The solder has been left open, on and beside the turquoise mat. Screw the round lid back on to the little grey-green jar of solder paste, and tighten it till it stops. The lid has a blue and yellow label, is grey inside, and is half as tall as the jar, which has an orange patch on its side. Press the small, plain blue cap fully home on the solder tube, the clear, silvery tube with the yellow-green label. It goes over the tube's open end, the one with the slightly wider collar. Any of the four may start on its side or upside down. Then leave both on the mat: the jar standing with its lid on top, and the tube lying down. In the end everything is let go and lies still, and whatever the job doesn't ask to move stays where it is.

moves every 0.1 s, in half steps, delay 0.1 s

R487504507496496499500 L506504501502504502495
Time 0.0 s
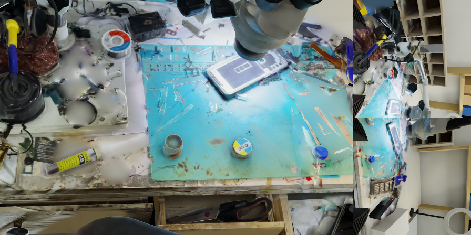C558 R616669315503525597600497497094e575694199 L454669359550523583585501448095e426695238

R476508513491494496500 L515506503503508504495
R457512527486488493492 L526516505503514504490
R442516535484484491492e576484513 L532518506505518505492e448470486
R449512531486486493493e568484514 L527520504503516504495e444468487
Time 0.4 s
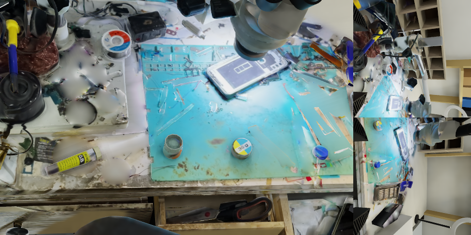C558 R610672319499533594600494503092e582693201 L457669360556521580581506442088e423693237

R448516527484486493491 L527524503501516506493
R442516535484484491494 L534522505506518507495
R438512535484482491500 L536522505505518505500
R440514535482482493494 L535522503503520505494
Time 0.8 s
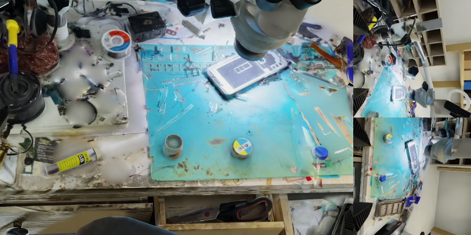C558 R600677325492545589598490514082e597690209 L464673361564521574573511433080e415689237

R438512537484482491495e584464581 L535520503506522507495e465484519
R442512537484484491500e601436563 L534518505508520507500e470486521
R448518535480486490494e603422573 L533522499505518505494
R441522541478484490495e591418595 L536520497505520505495
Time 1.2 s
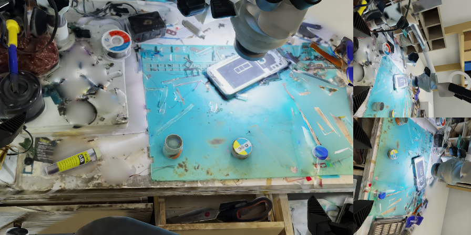C558 R588680331484555582596488527077e610684224 L471677362573521565562518424075e409686241

R441522539476482491500e568426602 L534516497506520507500
R447522538478484490494e545434599 L532516495508520507494
R445520538480484490495 L533516493508520507495
R446522534482484492500 L532516495505518505500
